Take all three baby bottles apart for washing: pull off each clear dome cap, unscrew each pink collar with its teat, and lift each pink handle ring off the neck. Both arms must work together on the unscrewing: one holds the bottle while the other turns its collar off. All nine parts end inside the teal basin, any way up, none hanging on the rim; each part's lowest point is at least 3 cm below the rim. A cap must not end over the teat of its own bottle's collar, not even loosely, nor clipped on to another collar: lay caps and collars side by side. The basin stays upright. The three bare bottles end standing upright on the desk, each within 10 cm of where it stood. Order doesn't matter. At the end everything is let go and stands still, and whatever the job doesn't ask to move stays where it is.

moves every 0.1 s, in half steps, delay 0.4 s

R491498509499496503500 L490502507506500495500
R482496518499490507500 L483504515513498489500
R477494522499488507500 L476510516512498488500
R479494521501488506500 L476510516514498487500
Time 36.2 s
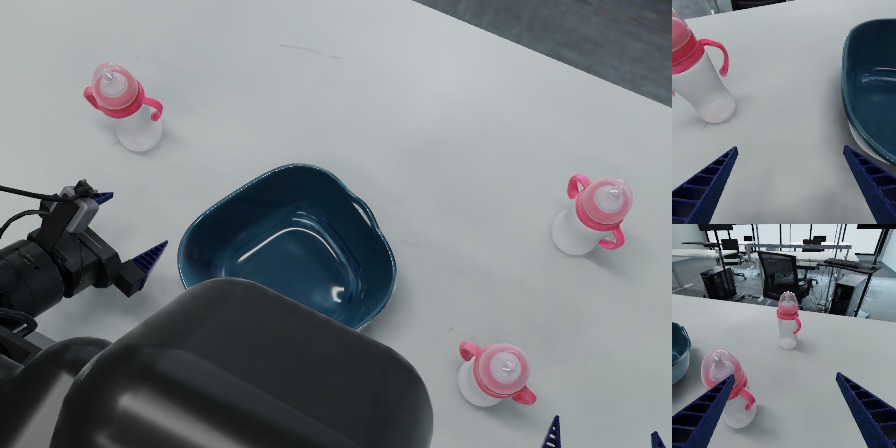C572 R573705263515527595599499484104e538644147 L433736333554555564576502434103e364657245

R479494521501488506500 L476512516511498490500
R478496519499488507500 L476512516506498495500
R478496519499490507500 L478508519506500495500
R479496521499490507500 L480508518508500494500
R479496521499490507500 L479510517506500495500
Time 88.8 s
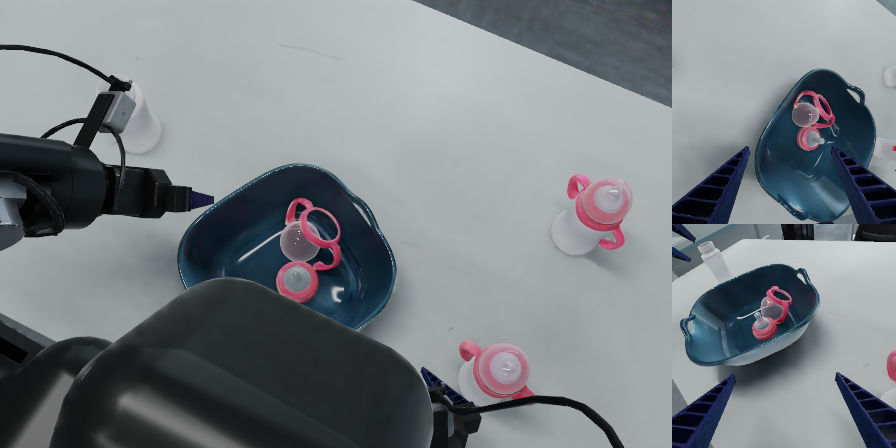C572 R515729278469547583595521524102e578661179 L454714331553580529584454474080e361645283

R520514473504506500500e435494438 L523494487490504498500
R523516474504506498500e433494444 L523494487491504500500
R525518473501508497500 L523496487489504501500
R523516474503506496500 L523496487489504501500
R518514473504504498500 L523496487491504500500
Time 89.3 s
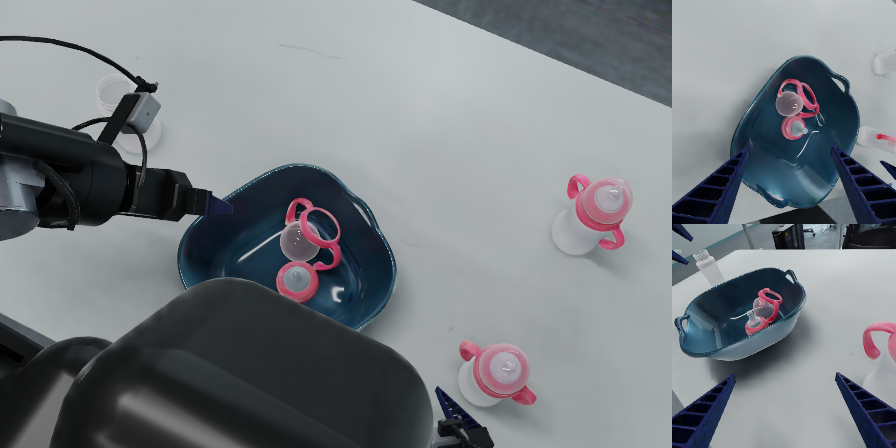C572 R519730272473542587596520520102e570659168 L461712328555581519583450475080e364643290

R517514476504504498500 L523496487490506498500
R518514478504506498500 L523496487488506499500
R518514478504506498500 L523496489491504500500
R518514478504506498500 L525494488490504498500
R521516479504506498500 L524496486490504498500
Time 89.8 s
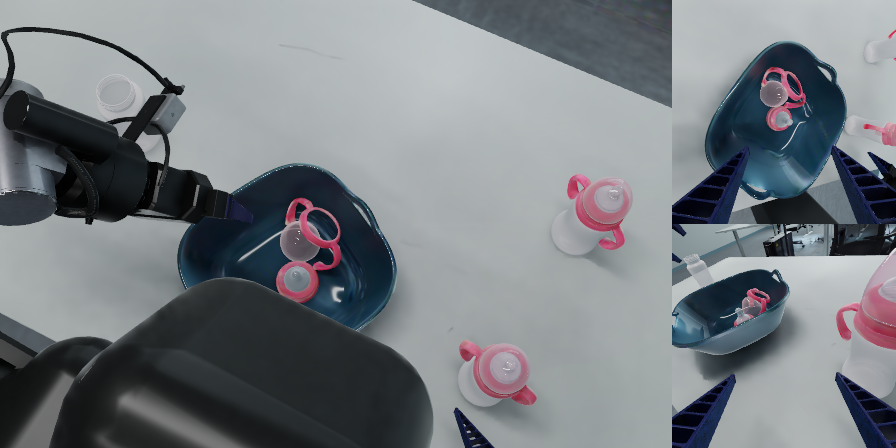C572 R525733267479538590597518515102e566656164 L467711324556582510582448476080e367644297

R521516479505506497500 L524498491490506498500
R521514479505506496500 L525498488488506499500
R521516479503506496500 L525496488490504498500
R523516482505508497500 L524496486490504498500
R524516484507510497500 L524498486490506498500
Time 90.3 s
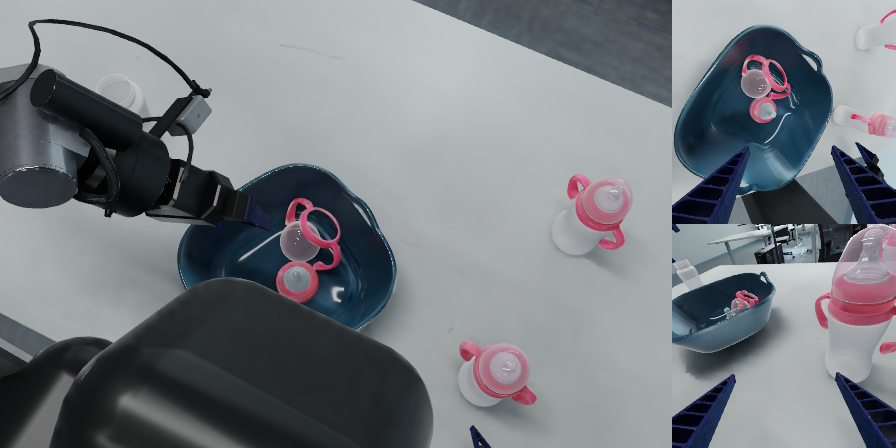C572 R531735262486533593598516509102e567657165 L474710320557582500580444477080e372649303

R522516485506508495500 L525498488490506498500
R522516485505508496500 L525498488488506499500
R522516485505508496500 L523498489491506500500
R513510489503506496500 L513500494
R511510495501504497500 L513500494493504499500
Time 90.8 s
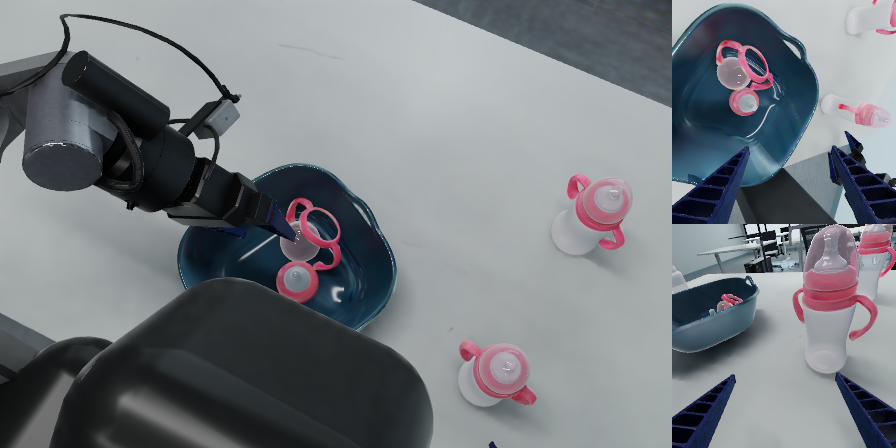C572 R537738259494527596599512503102e565659164 L481709317559580489577440478080e378654308

R512508497503504496500 L515500490491504500500
R512508497503506496500 L518498491493504499500
R510508497503506496500 L515498490493504499500
R510508497503504496500 L513500494493504499500
R509508496503504496500 L513500494495502498500
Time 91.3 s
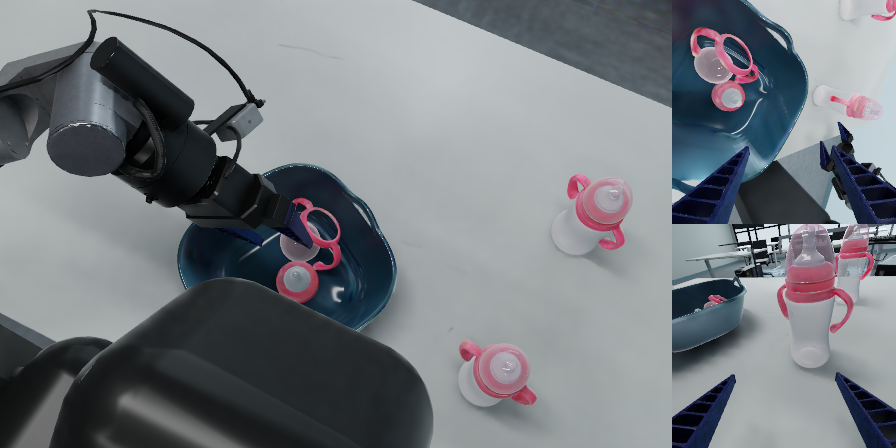C572 R541740257500524597600509498102e563662164 L486708314559579481576438478080e383658311

R508506498 L511500495496502500500
R505506497502502499500 L510500493496502500500
R505504497501504497500 L509500496496502500500
R503504496 L505500496
R504504500501502497500
